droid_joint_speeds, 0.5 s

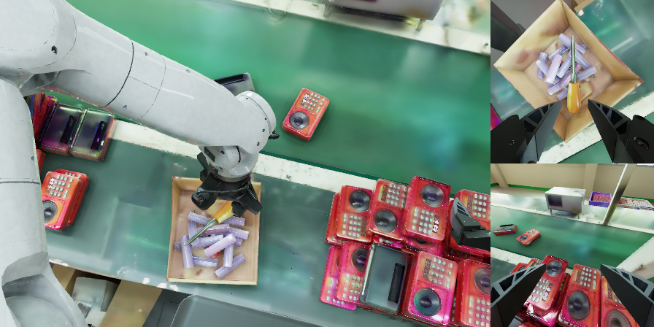R joints -7 21 -30 -132 71 8 -12, 360 -316 207, 78 20 -59, 27 -96 2, 89. L joints 163 67 -129 -108 26 -35 -36, 294 118 96, -14 7 -99, 51 86 -1, 53. Camera 82 26 885, 35 9 -93, 24 -97 0

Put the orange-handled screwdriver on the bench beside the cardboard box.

[0.00, 0.00, 0.00, 0.00, 0.00, 0.00, 0.00, 0.01, 0.17, 0.23, 0.18, 0.22, 0.03, 0.11, 0.19, 0.50]
